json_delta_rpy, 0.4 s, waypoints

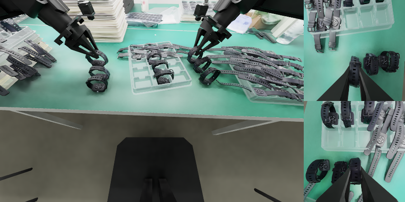R 566 -159 61, -13 41 -90, 97 22 -4, 20. L 533 236 70, 0 -43 -90, -100 -4 2, 19. Base. Camera 217 24 263, 49 0 -87, 0 -100 0

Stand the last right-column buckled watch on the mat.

{"right": {"position": {"x": 3.8, "y": -1.4, "z": -8.3}, "rotation": {"roll": -0.1, "pitch": -1.2, "yaw": 0.0}, "grip": 0.09}, "left": {"position": {"x": 4.0, "y": 5.2, "z": -9.6}, "rotation": {"roll": 1.1, "pitch": -0.8, "yaw": 0.2}, "grip": 0.07}}
